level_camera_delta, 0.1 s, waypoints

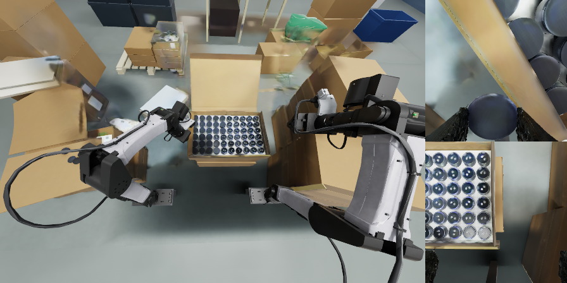R 348 418 221, -4 90 43, 100 4 1, 94. L -156 639 254, 8 100 6, 84 -3 -54, 39. Camera 752, 1 94 34, 100 -1 0

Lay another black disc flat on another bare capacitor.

R500500500500500500500 L550480510507500499496
